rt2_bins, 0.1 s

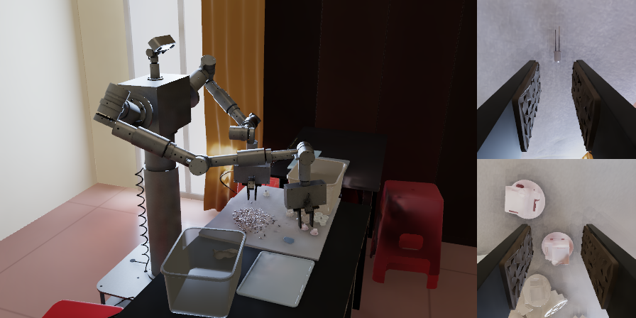R 651 -158 30, 6 4 -100, -87 -48 -7, 36. L 385 4 29, -5 17 -99, -97 -24 0, 21. Camera 936 -1678 843, -32 88 -34, 94 34 0

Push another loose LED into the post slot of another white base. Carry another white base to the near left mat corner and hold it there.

0 128 128 126 128 128 128 150 128 128 125 128 128 128 194
